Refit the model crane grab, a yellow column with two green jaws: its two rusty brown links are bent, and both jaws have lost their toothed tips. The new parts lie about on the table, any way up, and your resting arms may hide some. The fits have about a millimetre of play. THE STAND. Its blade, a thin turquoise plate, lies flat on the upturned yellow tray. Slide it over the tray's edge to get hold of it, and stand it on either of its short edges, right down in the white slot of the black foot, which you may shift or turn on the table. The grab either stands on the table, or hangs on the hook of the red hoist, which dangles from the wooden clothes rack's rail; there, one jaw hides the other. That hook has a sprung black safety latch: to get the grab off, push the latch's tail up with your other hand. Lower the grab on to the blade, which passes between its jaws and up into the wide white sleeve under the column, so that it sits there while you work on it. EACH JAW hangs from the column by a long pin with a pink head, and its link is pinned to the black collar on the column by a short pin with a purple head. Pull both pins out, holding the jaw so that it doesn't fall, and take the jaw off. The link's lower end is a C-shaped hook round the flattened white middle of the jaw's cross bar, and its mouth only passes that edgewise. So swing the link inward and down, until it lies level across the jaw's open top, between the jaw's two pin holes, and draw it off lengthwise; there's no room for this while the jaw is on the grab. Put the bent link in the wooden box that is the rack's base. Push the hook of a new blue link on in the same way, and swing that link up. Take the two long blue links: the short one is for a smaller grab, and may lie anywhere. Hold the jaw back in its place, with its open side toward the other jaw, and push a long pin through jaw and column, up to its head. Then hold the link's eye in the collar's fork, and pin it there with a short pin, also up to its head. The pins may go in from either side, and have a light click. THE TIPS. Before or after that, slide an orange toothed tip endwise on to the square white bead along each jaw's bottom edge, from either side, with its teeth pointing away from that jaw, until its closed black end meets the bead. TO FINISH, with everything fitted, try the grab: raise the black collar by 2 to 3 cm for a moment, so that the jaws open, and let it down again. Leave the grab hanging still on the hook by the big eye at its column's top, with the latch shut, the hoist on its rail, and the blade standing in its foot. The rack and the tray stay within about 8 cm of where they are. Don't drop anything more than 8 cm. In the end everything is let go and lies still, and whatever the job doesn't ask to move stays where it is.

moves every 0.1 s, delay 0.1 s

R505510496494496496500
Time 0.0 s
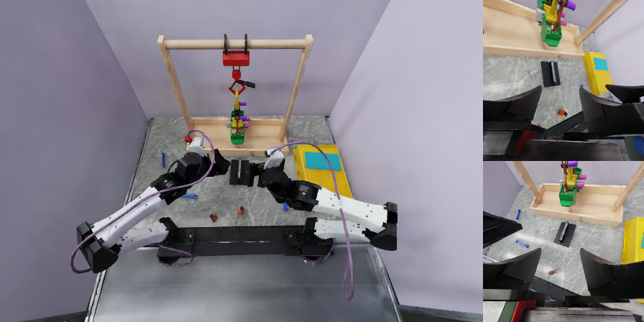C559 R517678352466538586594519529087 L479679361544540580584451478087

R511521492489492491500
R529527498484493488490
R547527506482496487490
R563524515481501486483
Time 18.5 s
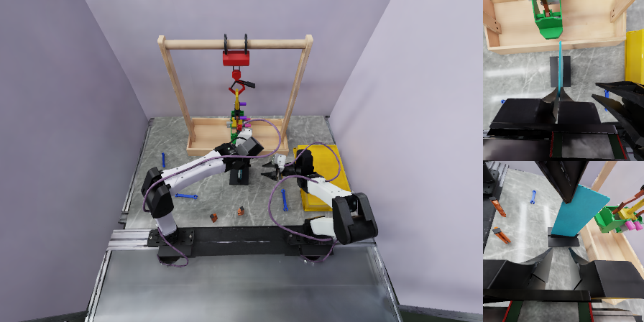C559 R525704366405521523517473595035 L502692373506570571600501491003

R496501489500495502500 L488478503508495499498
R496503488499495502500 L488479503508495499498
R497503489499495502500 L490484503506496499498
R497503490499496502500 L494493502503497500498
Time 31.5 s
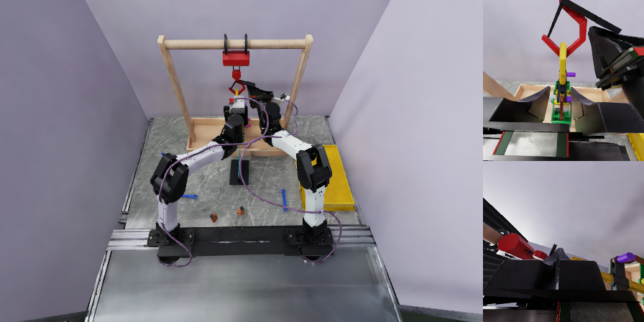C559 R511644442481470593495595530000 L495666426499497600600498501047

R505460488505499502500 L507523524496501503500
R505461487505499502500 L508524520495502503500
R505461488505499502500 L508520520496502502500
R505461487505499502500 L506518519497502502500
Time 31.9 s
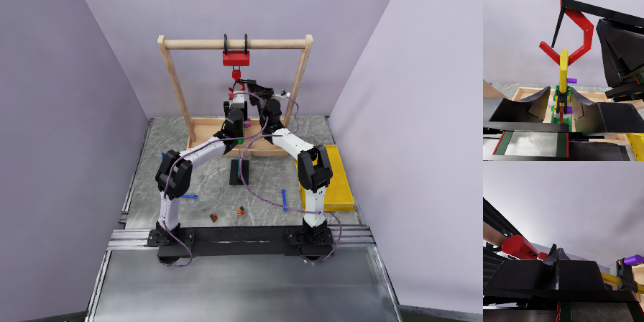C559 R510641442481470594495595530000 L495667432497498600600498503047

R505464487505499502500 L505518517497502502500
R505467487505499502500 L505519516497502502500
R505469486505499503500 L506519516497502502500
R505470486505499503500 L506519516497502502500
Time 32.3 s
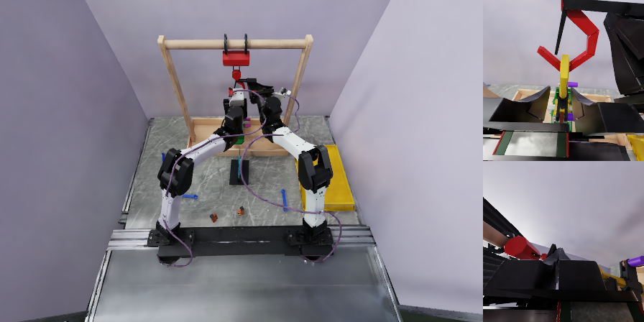C559 R510639442481471594495596529000 L495667436497498600600497503047

R505469486506499503500 L506519515497502502500
R505469486506499503500 L506519512497502502500
R505471487506499503500 L507519509497502502500
R504477490505499502500 L507518507497502502500
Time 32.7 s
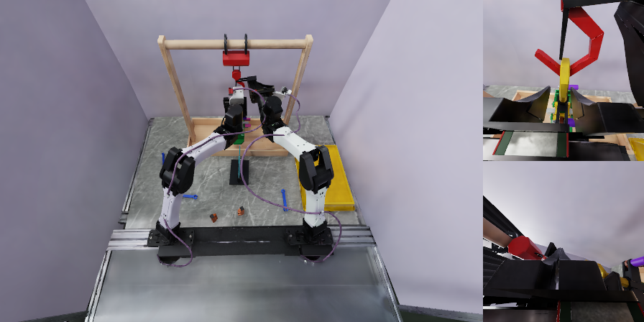C559 R511636441481469593495595530000 L495667438497497600600497503047

R502486494503499502500 L507517506497502502500
R500496498 L507517506497502502500
R498502502 L507518506497502502500
R498504502 L506517505497501502500
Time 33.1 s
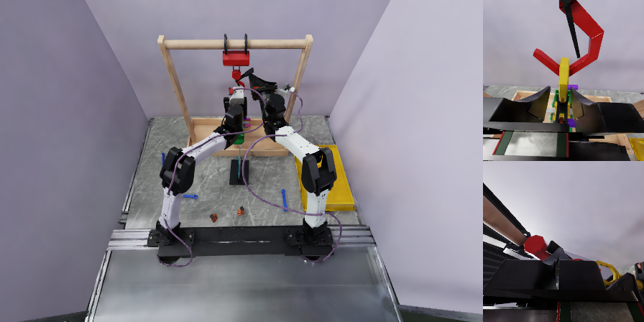C559 R512630438481466592493594534000 L495668439498498600600498502047

R498504502 L504513503
R498504502 L501505502
R498504502 L500497500
R498504502 L500493500
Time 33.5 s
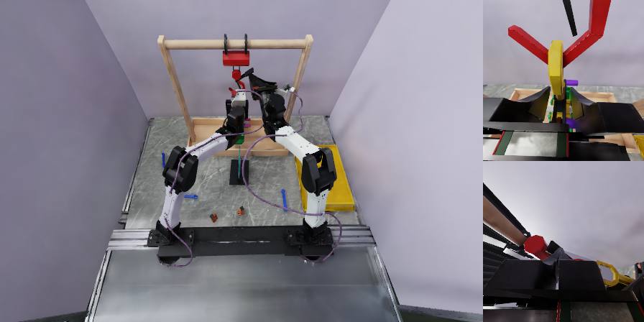C559 R512630438481466592493594534000 L496673440499502600600500501047

R498504502 L499494499
R499504502 L499495499
R499503502 L499496499
R498504502 L499496499
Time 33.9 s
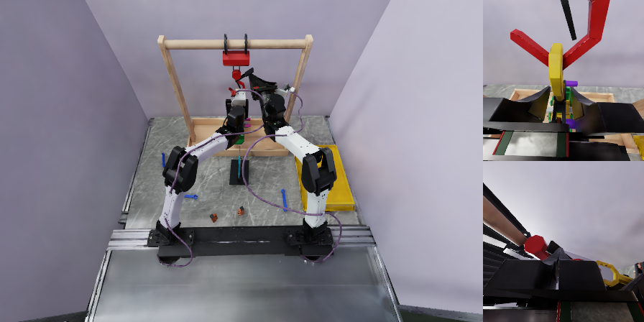C559 R512630438481466592493594534000 L496672440499501600600500501047

R499503502 L499496499
R499503502 L499496499
R499503501 L499496499
R499503501 L499497499
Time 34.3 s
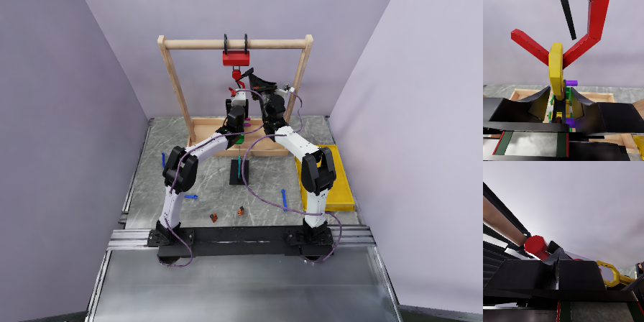C559 R512630438482465592492594534000 L496672440499501600600500501047

R499503501 L499497499
R499503501 L499497499
R499503501 L499497499
R499503501 L499497499
R499503501 L499498499
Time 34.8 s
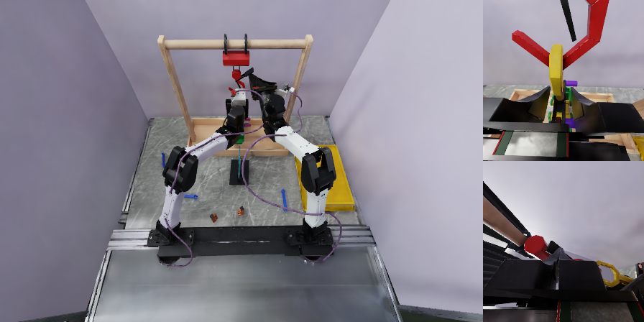C559 R512630438481465592492594534000 L497672440499501600600500501047

R499503501
R500502501 L500498499500500500460
R500502501 L500499499500500500460
R500502501 L500499499500501500464
R500502501 L500499499500501500484
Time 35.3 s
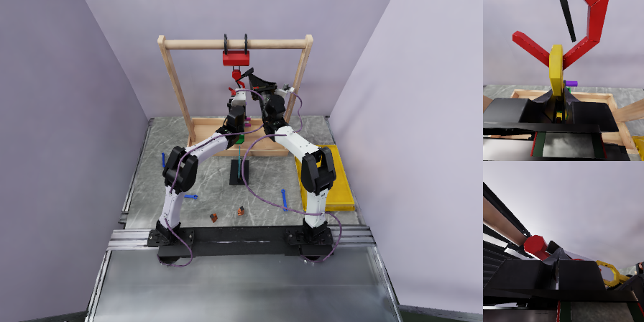C559 R512630438481465592492594534000 L497672440499500600600500501018

R500502501 L500499499500500499484
R500502501 L499499499500500500484
L499500499
hold
L498496499
L497491499
L497487499
L496482499500501500490
L495478500
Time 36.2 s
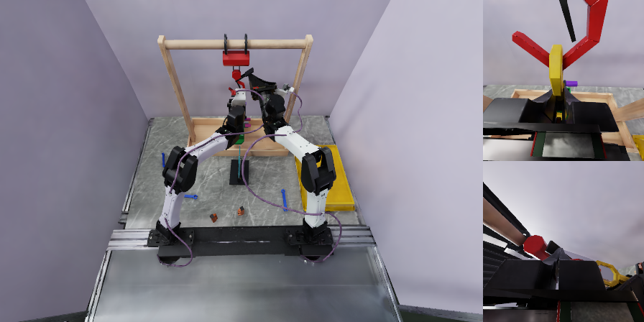C559 R512630438481465592492594534000 L496672440499501600600500501018

L494474500502501499490
L495474501503500499490
L495474502504500498490
L496473503505499498490
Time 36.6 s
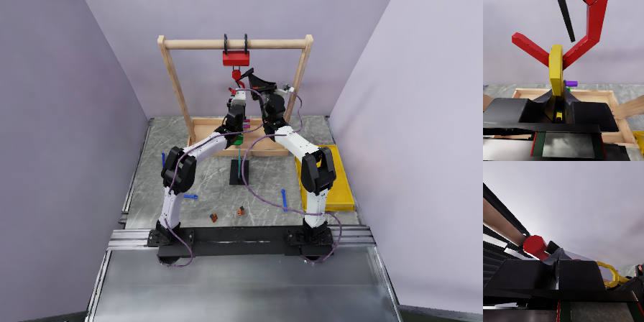C559 R512630438481465592492594534000 L496672439500504600600502500018

L496473503505499498490
L496473503505499498490
L496473503505500497490
L497474503505500497490
L497474502506500497490
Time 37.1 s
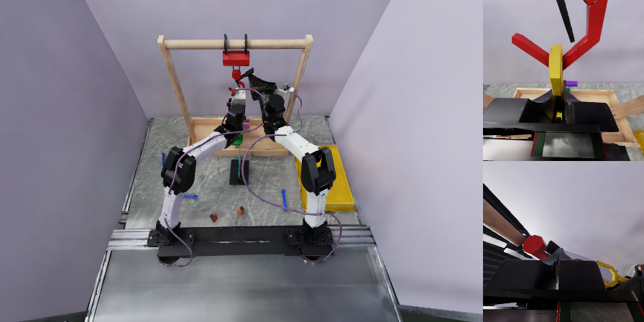C559 R512631439481465592492594534000 L496672439500505600600503500018

L498475502506499496490
L498475501507499496490
L498475501507499496490
L499476501507499496490
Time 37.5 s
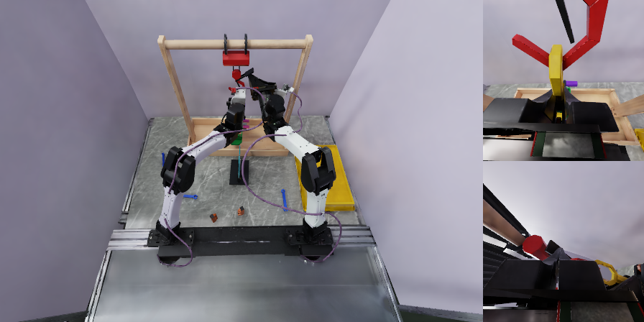C559 R512631439481466592492594534000 L496672440501507600600504499018

L500477501507499495490
L501478500507500496490
L502481499506500496490
L502486498504500497490
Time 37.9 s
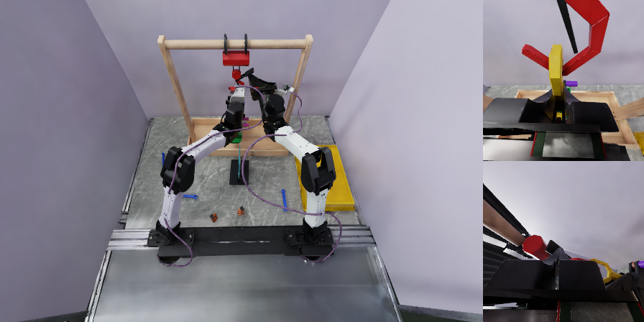C559 R512631439481466592492594534000 L495669440500504600600502500018

L502490498503500498490
L501493498
L502495497
L502496497
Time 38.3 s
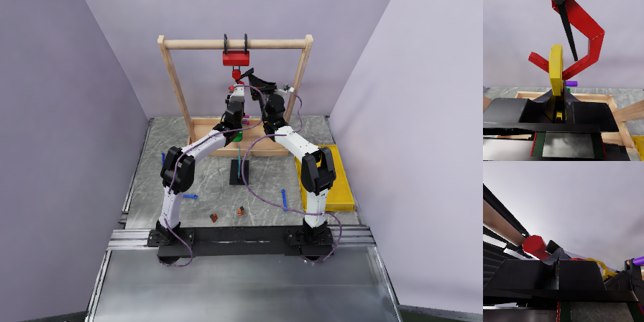C559 R512631439481466592492594534000 L495667441499501600600501501018

L502497498
L501497498
L500498499
hold
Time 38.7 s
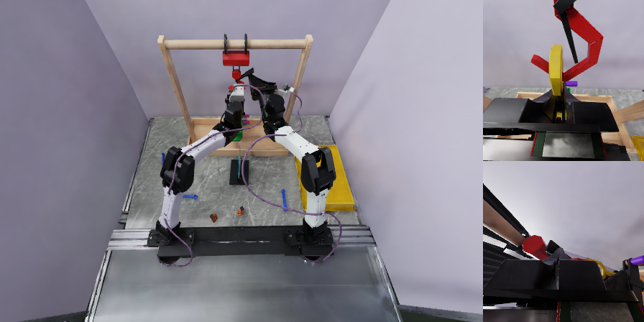C559 R512631439481466592492594533000 L495666441499500600600500501018

hold
L501503500
L501503500
L501503500
L499502500
L497501500
L495500500
L494499500
L494497499
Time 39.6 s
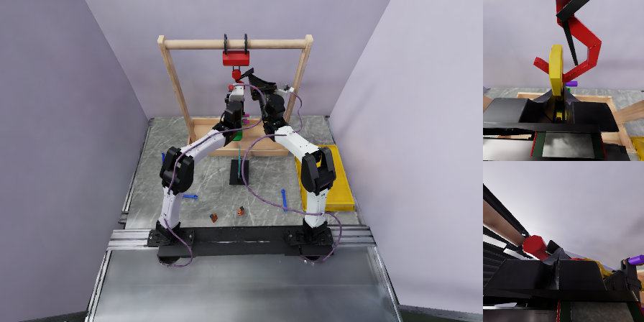C559 R512631439481466592492594533000 L494665440499500600600500501018

L492498499
L490500500
L488499500
L486498500
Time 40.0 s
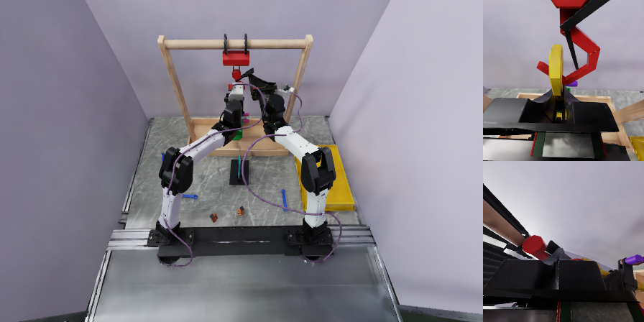C559 R512631439481466592492594533000 L494664440499499600600500501018

L484496500
L483498500
L486503499497502501490
L489510499496503502490
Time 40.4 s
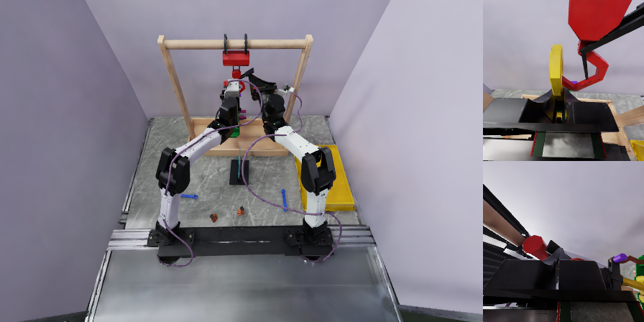C559 R512631439481466592492594533000 L490659440497497600600498503018

L490515499495504502490
L490520500495504503490
L490522501494503503490
L490524502494503503490
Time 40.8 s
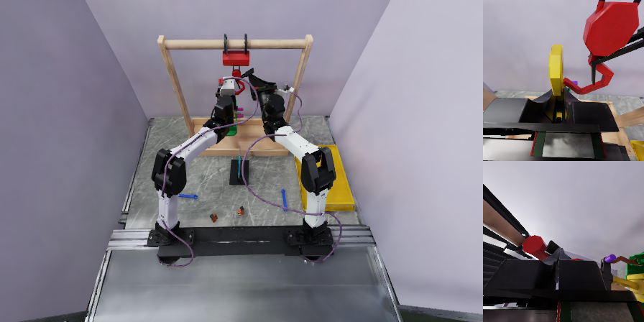C559 R512631439481466592492594534000 L485656440498496600600497502018

L491523502495502503490
L491523501495503503490
L491521501495502502490
L492519501496502502490
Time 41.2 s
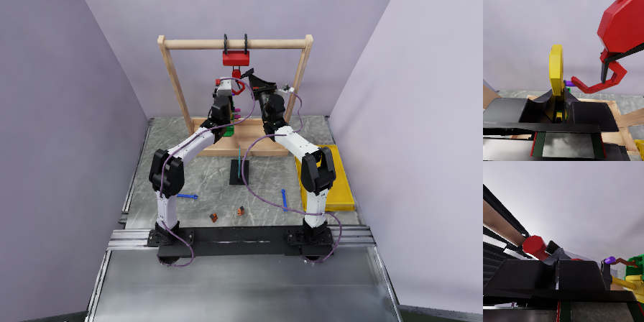C559 R512631439481466592492594534000 L482657440498497600600498502018

L494517501496502501490
L497517501496502501490
L499517501496502501490
L500518501496502501490
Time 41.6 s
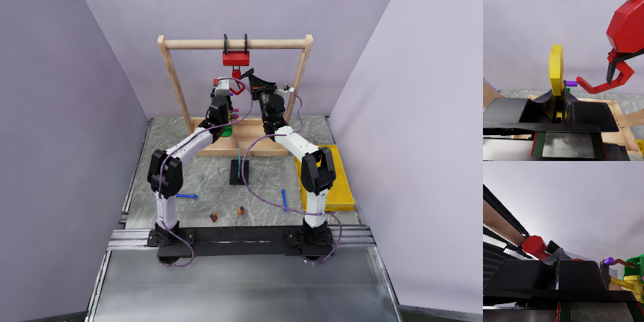C559 R512631439481466592492594534000 L480657440497497600600499502018

L500519501496502502490
L500519501496502502490
L500518501496502501490
L500513502497501501490
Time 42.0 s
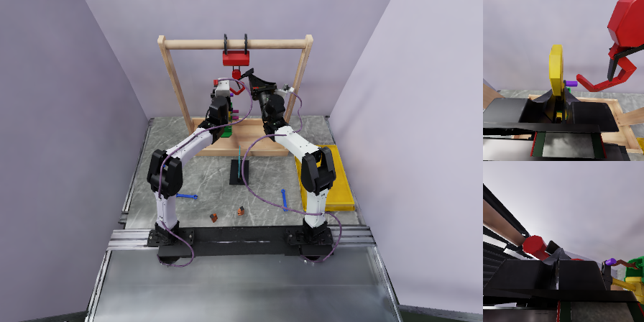C559 R512631439481466592492594534000 L481659440499499600600499501018

L500507501
L500504501
L501504501
L501504501
R501505498502500501500 L500502492500500500490
R502509497504501502500 L499501483501499499490
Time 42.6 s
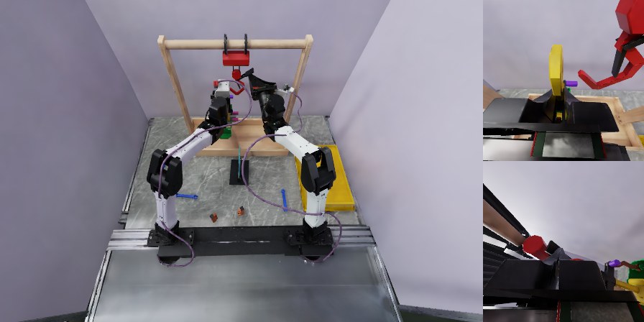C559 R512631439481466592492594534000 L480661440500500600600500500018

R502521498504501501500 L501502472501500500490
R501533500 L504497466502502499490
R501540502500502500500 L510488463503506499490
R501544502 L515481462504510498490
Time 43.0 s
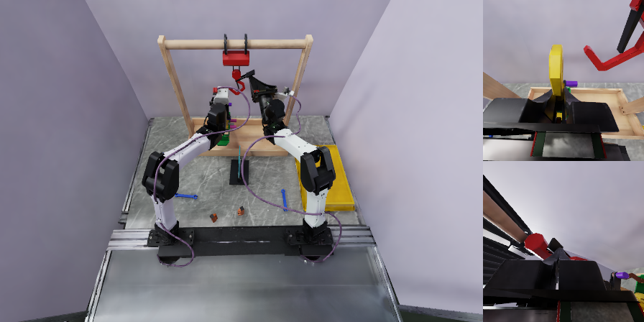C559 R513633437482461590490592538000 L479667433501506600600503499018

R502543497499502500500 L517477463504517498490
R505541492500503500500 L517478465502523499490
R505540481501503498500 L512475467501528499490
R506541471501503495500 L509474468500532500490
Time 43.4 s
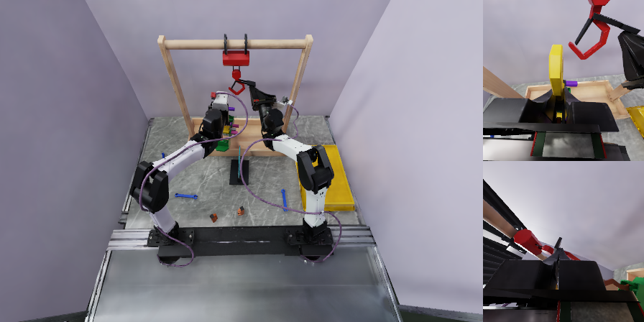C559 R514645436483461590491592538000 L482661421516504599599501484018

R502543458501504486514 L500473470499533501490
R500537448502504479506 L495474471499534502490
R500521434507505470508 L495475471498534502490
R500509425511505464500 L499477470498536502490
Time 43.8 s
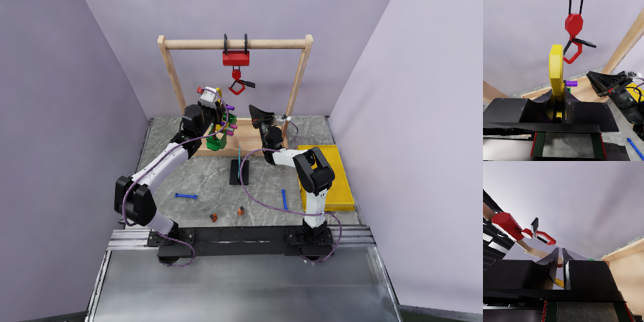C559 R513665425479469593506594533007 L479649413542501591591499458018

R500511422512506458507 L506477469499537502490
R498519424511506454505 L510472469500537502490
R499531430509507451509 L515467468502537501490
R501541435508509450506 L517464466504537500490
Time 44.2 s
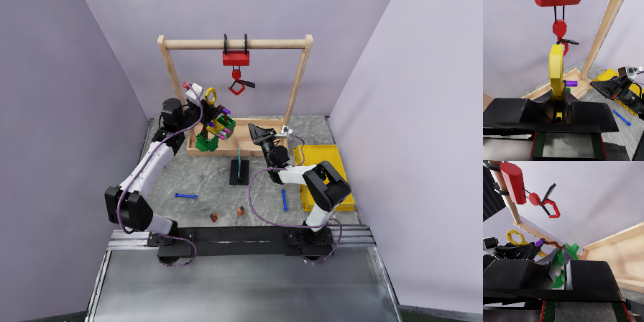C559 R512669401469469590540582542011 L475644406566504575575497434018

R504548439507511449510 L521468466505536500490
R506553441505512447506 L525478467503536501490
R508553442505512447510 L532492469501536502490
R510554442504512447506 L538503471498536503490
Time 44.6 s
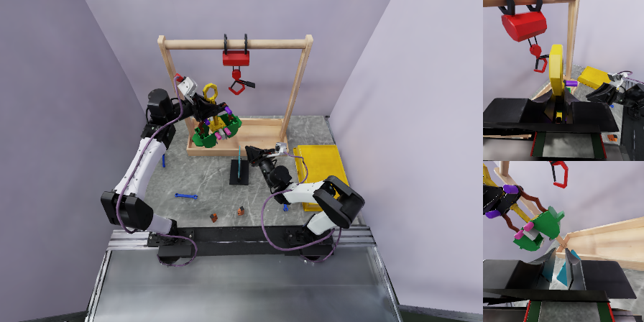C559 R510680379460478589572553546022 L479630395586497550550503414018

R503553440505507451509 L544516478495534503490
R496554439504502454506 L549525485493531504490
R496550447504501459507 L553529487492529504490
R500544457504502463500 L551528488492528504490
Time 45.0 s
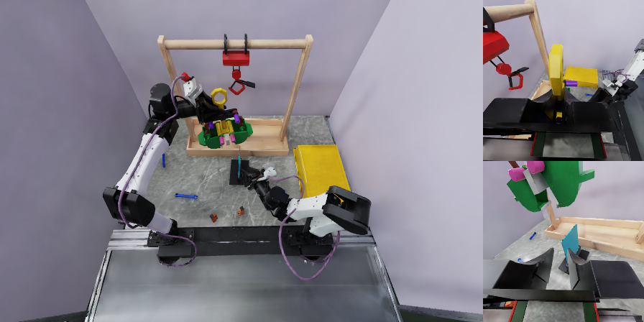C559 R505691358451489586585517550032 L490628384598497520520507402018

R507536473503504471500 L540523494493522503490
R510532484502506476500 L530520499494516503490
R513528494500506482500 L519519506494509503490
R512524499500505486500 L513519510493504503490
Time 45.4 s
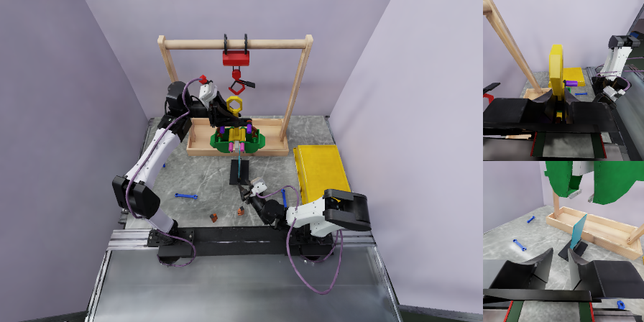C559 R502696347448495585585497552034 L501629377600498496496507400018

R511520501499504489500 L509520514493501503490
R509518501499503491500 L509522517492500503490
R508518500499502491500 L509522517491499504490
R508518500499502492500 L509523518491499504490
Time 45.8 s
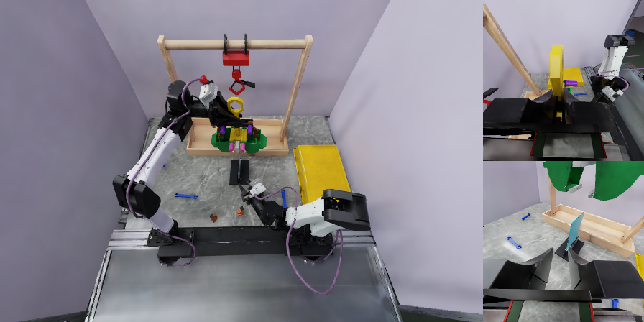C559 R503697347450497586586493550034 L501628376600497493493510401018

R507516499499501492500 L508523517490498504490
R504512499499501495500 L505522515491498504490
R502505499 L503517509493498503490
L502508503496498502490
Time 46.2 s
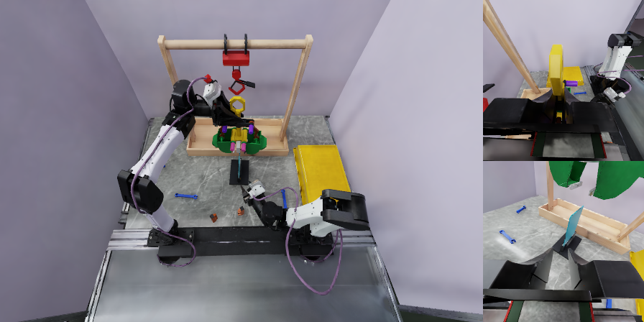C559 R505701347451501587586487549034 L503633380600499494494503400018

hold
L500496496
L499495495
L499494495
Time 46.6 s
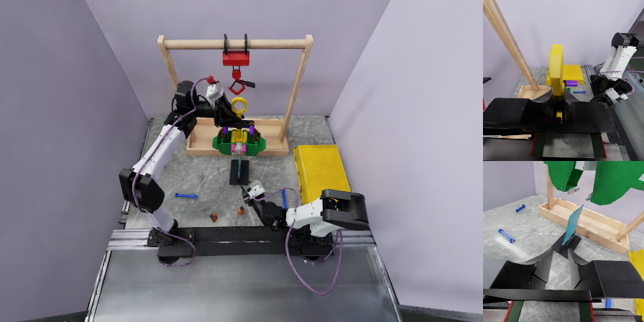C559 R505702347451501587586487549034 L503636381600501496496499400018

L499494496
L499494496
L499494496
L499494496
L499495497
L499495497
L499496497
L499496497
L499496497
L499496497
L499497498
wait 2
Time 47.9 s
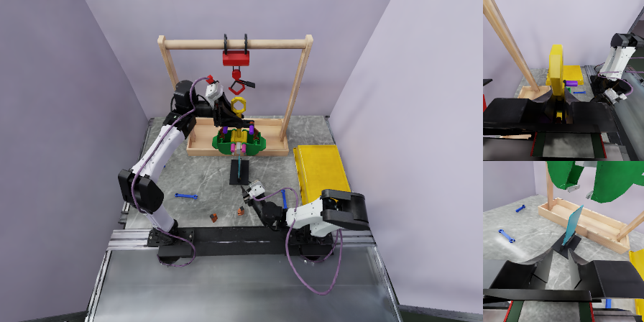C559 R505702347451501587586487549034 L503634381600501496496501400018

hold
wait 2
L500505502
L500507503500500500490
L501511503
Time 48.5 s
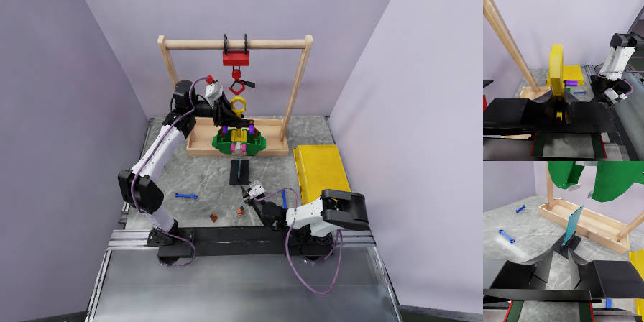C559 R505701347451501587586487549034 L503634380600500496496502400018

L501515504
L501520504
L500525504497499501490
L500527504496499501490
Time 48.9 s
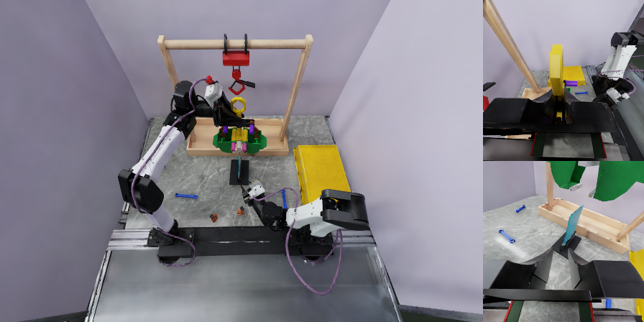C559 R505701347451501587586487549034 L503634381600499495495505400018

L500526503497499501490
L500524502
L500522501
L500522501
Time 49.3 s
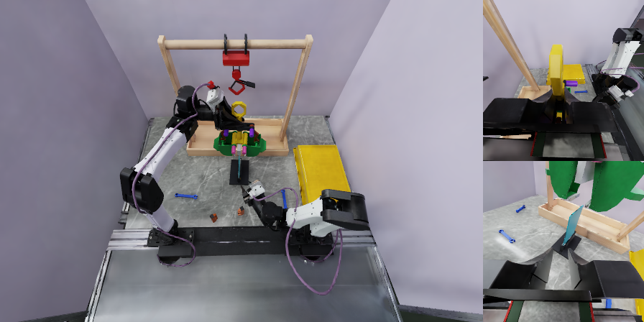C559 R505701347451501587586487549034 L503640381600500495495503400018

L499522500
L499522500
L499521500
L499517500
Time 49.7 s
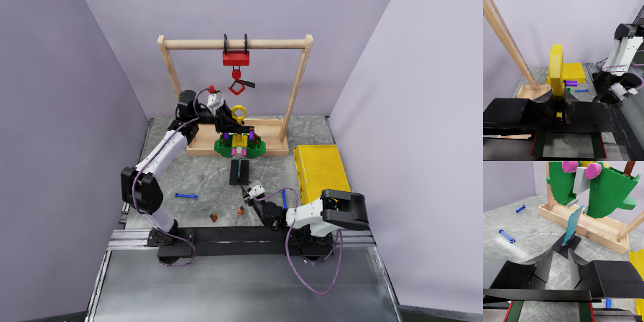C559 R505701347451501587586487549034 L503644381600500495495503400018

L499516501
L499516501
L499516500
L499518500497499501490
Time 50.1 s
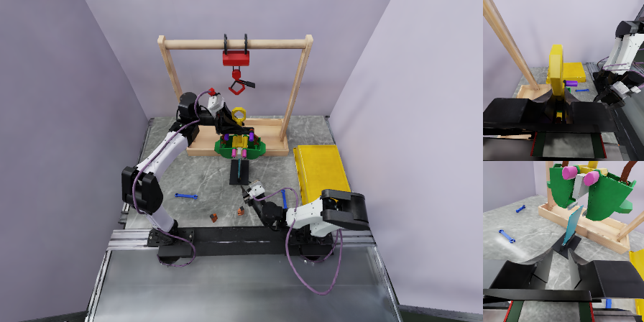C559 R505701347451501587586487549034 L503646381600499495495504400018

L499519500497499502490
L499518500497499501490
L499516500497499501490
L499515500497499501490
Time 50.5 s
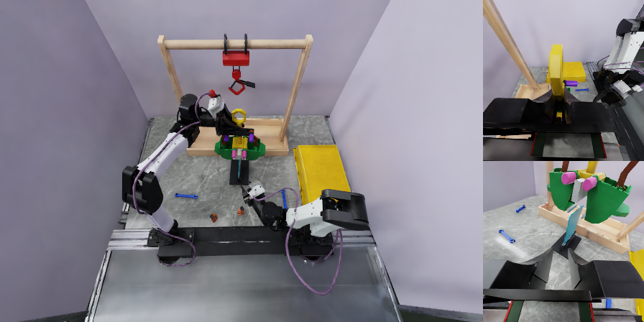C559 R505701347451501587586487549034 L503648381600499495495503400018

L499512500497499501490
L500511500497499501490
L500511499497499501490
L500511500497499502490
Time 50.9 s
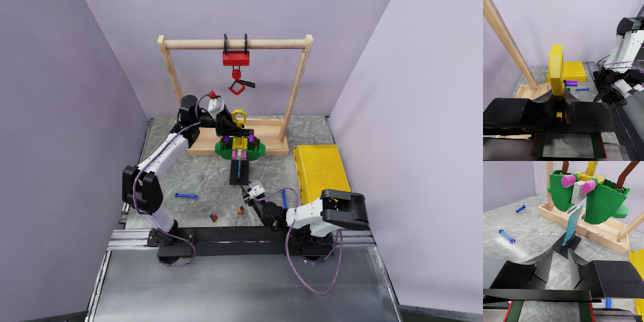C559 R505701347451501587586487549034 L503649381600499495495503400018

L499508500498499501490
L499503501
L499502500
hold
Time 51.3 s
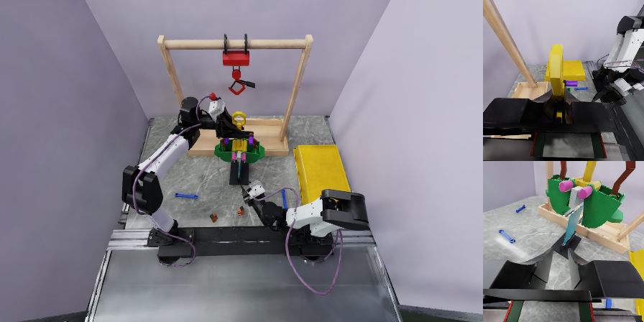C559 R505701347451501587586487549034 L503651381600500495495501400018

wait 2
L500502501
L500505502
L500507502
L500509503
L500509503
L500509503
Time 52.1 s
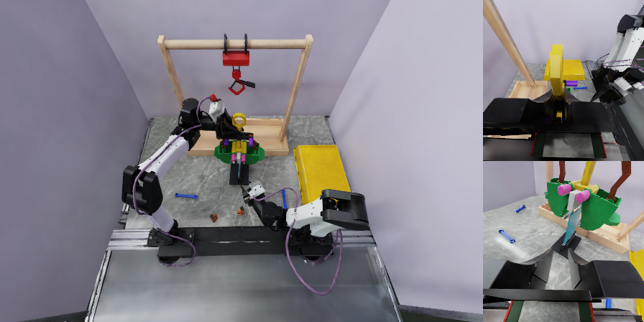C559 R505701347451501587586487549034 L503653381600501495495499400018

L501506503
L501503503
L501500503
L501499503503499499490
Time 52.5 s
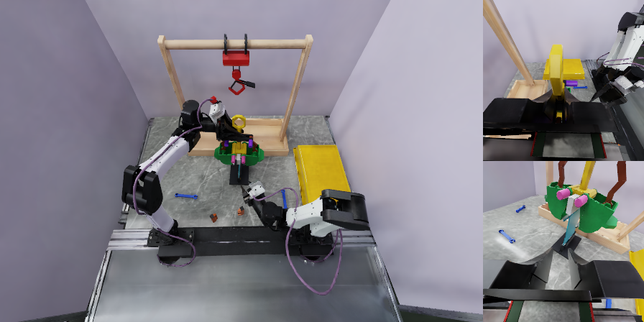C559 R505701347451501587586487549034 L503655381600501495495499400018

L501503503
L501506503
L501508503
L501509503
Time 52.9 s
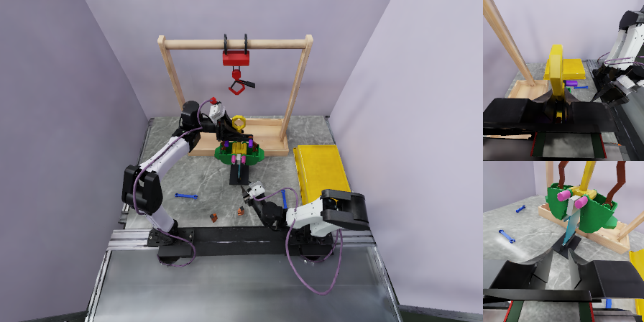C559 R505701347451501587586487549034 L503656381600501495495500400018

L501510503
L500510504
L501512504501500500490
L501512504
